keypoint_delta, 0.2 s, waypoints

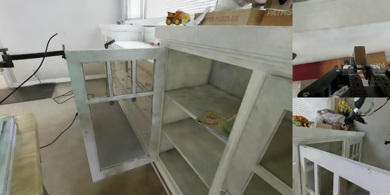R 296 -65 383, 70 66 27, -30 -7 95, 16. Camera 377, 1 45 89, 100 -2 0

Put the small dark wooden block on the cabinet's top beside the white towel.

R535520517504490508513494478
